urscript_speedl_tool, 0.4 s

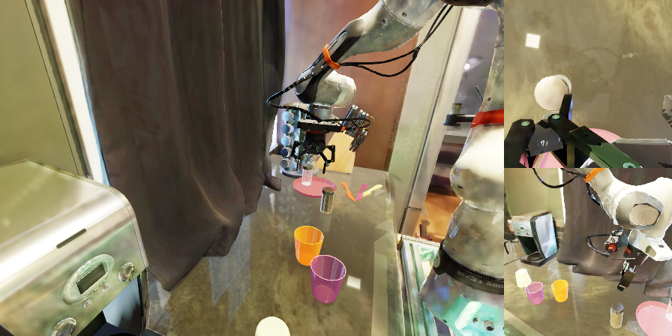R 206 352 802, -12 96 -26, -95 -3 30, 88. Camera 502, 0 38 92, 100 1 0

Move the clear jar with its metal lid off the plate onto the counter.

speedl(in_tool([-0.240, 0.028, -0.052, 0.00, -0.59, 0.03]), a=5)
rq_move(1)
